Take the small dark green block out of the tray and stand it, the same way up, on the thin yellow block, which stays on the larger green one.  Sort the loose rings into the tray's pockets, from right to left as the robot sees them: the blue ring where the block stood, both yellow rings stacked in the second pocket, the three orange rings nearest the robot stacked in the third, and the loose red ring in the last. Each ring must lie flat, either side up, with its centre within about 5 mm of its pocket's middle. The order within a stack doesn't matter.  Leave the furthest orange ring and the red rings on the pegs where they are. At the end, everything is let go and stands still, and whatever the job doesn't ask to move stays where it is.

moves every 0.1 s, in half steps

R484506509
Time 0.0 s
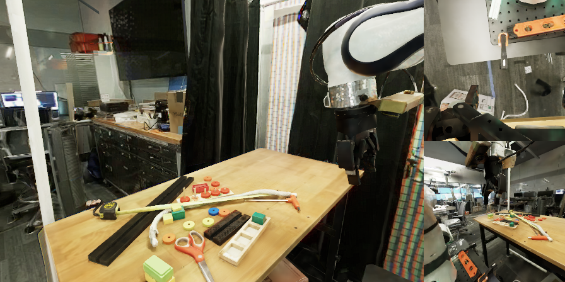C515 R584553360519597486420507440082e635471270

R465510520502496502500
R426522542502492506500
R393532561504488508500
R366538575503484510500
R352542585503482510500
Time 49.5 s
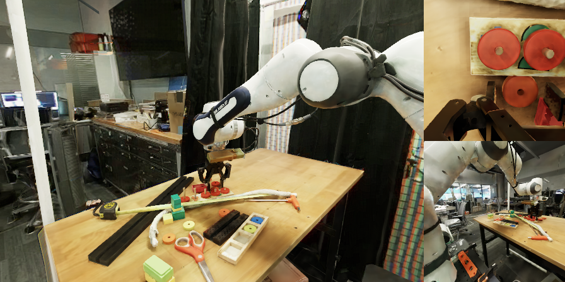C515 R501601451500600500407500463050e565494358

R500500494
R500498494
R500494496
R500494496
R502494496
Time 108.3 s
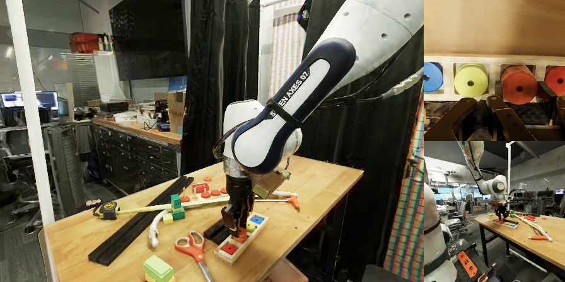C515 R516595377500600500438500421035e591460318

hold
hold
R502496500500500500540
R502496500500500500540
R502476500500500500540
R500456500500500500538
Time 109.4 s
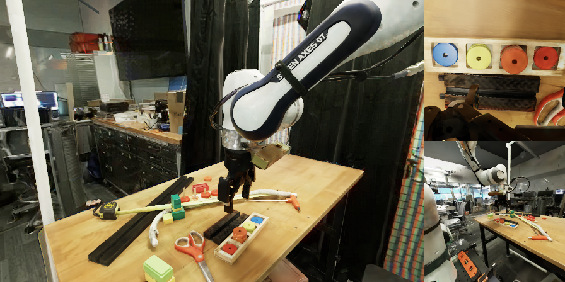C515 R515578378499600502438500421082e598458311

R496424502
R498456500
R500478498494500496500
R500490496494500496500
R500492496
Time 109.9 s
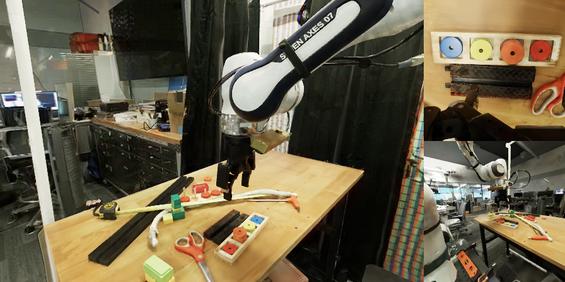C515 R514570379499600502438501421082e601458309

R498492496
R498492496
R496494498
R496496500
hold
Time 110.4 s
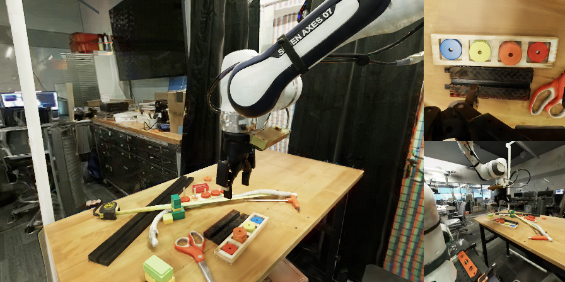C515 R514568378500600500438500421082e601458309

R498504500
R498504500
hold
hold
hold
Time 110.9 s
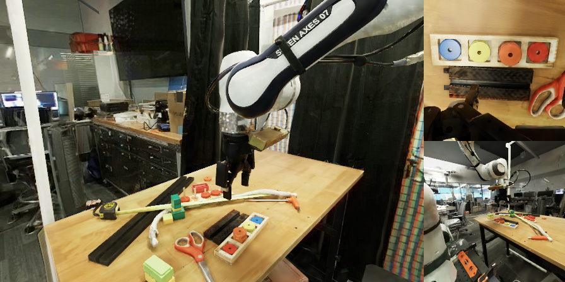C515 R514569379500600499438500422082e601458309

hold
hold
hold
hold
hold
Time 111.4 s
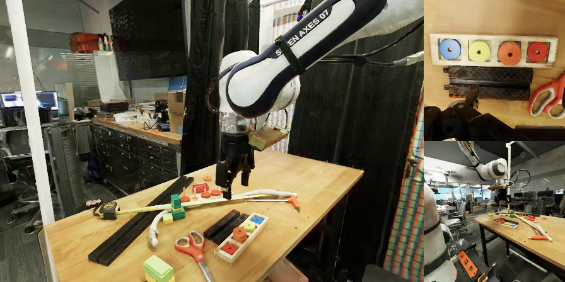C515 R514569379500600499438500421082e601458309

hold
hold
hold
hold
hold
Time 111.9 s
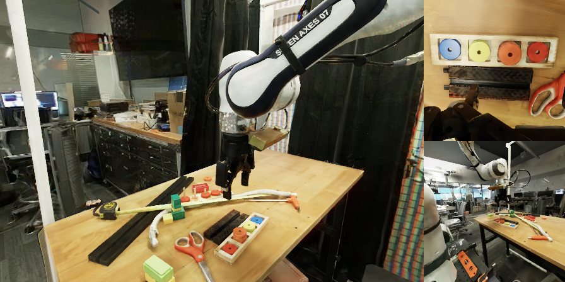C515 R514569379500600499438500421082e601458309

done
